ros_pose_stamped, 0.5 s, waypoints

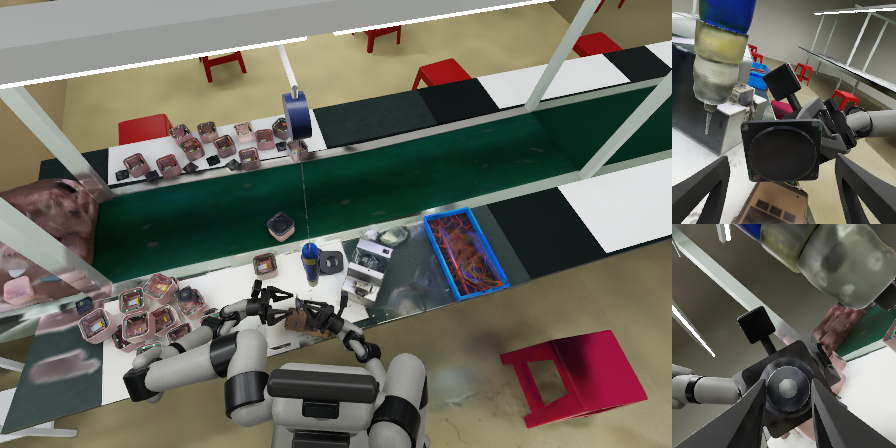R 303 93 137, 35 86 36, 66 5 -75, 29. L 301 145 142, 15 -99 6, -94 -13 32, 66. Camera -82 -20 1304, 51 3 -86, 8 -100 2
right_pose: {position: {x: 0.3029, y: 0.0926, z: 0.1367}, orientation: {x: -0.561, y: -0.071, z: -0.403, w: 0.719}}
right_gripper: {position: 0.0293}
left_pose: {position: {x: 0.3006, y: 0.1450, z: 0.1422}, orientation: {x: 0.588, y: -0.355, z: 0.466, w: 0.557}}
left_gripper: {position: 0.0662}

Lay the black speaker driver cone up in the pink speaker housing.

right_pose: {position: {x: 0.3029, y: 0.0926, z: 0.1365}, orientation: {x: -0.562, y: -0.070, z: -0.402, w: 0.719}}
right_gripper: {position: 0.0155}
left_pose: {position: {x: 0.3007, y: 0.1245, z: 0.1371}, orientation: {x: 0.587, y: -0.351, z: 0.461, w: 0.565}}
left_gripper: {position: 0.0676}
